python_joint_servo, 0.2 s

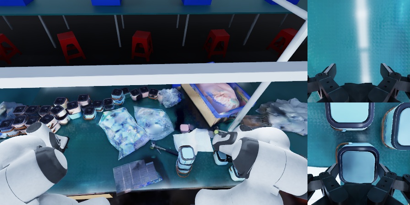R joints -22 1 -9 -158 0 158 15, 336 -504 86, 0 0 -100, -100 1 0, 76. L joints 15 -2 21 -147 1 146 85, 361 561 140, 0 -1 -100, -100 7 0, 85. Camera -61 11 1114, 65 -4 -76, -5 -100 1
right.servo_j([-0.379, 0.009, -0.164, -2.750, -0.005, 2.757, 0.256])
right.gripper.move(0.076)
left.servo_j([0.266, -0.026, 0.365, -2.574, 0.011, 2.547, 1.478])
left.gripper.move(0.085)

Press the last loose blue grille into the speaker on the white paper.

right.servo_j([-0.381, -0.022, -0.166, -2.750, -0.016, 2.725, 0.264])
